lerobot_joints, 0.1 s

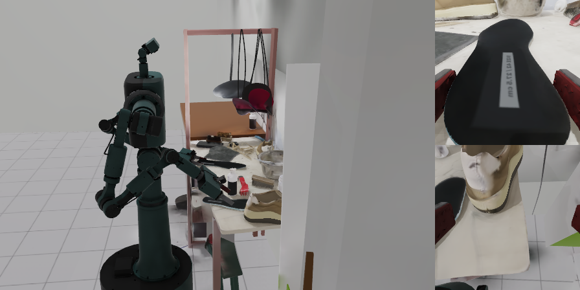R joints 75 -83 68 140 -18 -76 -158, 318 -418 140, 77 0 -64, -2 -100 -3, 86. L joints -31 -102 114 -116 34 -13 -4, 284 244 14, 93 -31 -21, -32 -95 0, 67. Camera 79 -1766 855, 13 93 -34, 99 -14 0
{"right_j1.pos": 74.8, "right_j2.pos": -82.9, "right_j3.pos": 67.9, "right_j4.pos": 139.6, "right_j5.pos": -17.7, "right_j6.pos": -75.7, "right_j7.pos": -157.9, "right_grip.pos": 100, "left_j1.pos": -31.2, "left_j2.pos": -102.1, "left_j3.pos": 114.2, "left_j4.pos": -116.4, "left_j5.pos": 34.2, "left_j6.pos": -13.4, "left_j7.pos": -3.9, "left_grip.pos": 78}

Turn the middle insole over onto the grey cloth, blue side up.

{"right_j1.pos": 73.7, "right_j2.pos": -80.2, "right_j3.pos": 66.6, "right_j4.pos": 139.4, "right_j5.pos": -18.3, "right_j6.pos": -74.4, "right_j7.pos": -154.3, "right_grip.pos": 100, "left_j1.pos": -29.2, "left_j2.pos": -100.9, "left_j3.pos": 117.1, "left_j4.pos": -121.8, "left_j5.pos": 34.7, "left_j6.pos": -9.9, "left_j7.pos": -5.9, "left_grip.pos": 31}
